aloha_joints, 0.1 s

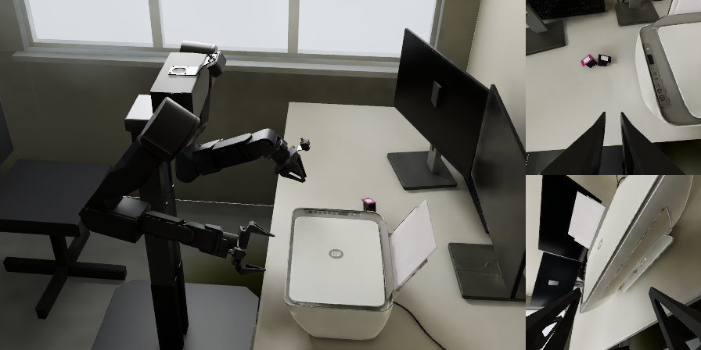R joints 37 -1 -9 -118 -64 -1 14, 368 -230 145, 96 5 -27, -21 -48 -85, 99. L joints -6 5 -22 122 -16 10 -76, 458 83 196, 68 -4 -73, -10 -99 -4, 21. Torso joints 20. Base. Camera 472 -1539 1310, -7 82 -56, 100 9 0
[-0.101, 0.091, -0.390, 2.130, -0.275, 0.172, -1.335, 0.21, 0.644, -0.022, -0.157, -2.066, -1.117, -0.015, 0.241, 0.99, 0.020, 0.000, 0.000, 0.000]

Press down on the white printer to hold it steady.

[-0.056, 0.135, -0.411, 2.070, -0.289, 0.172, -1.350, 0.18, 0.641, -0.030, -0.142, -2.066, -1.208, -0.033, 0.197, 0.99, 0.020, 0.000, 0.000, 0.000]
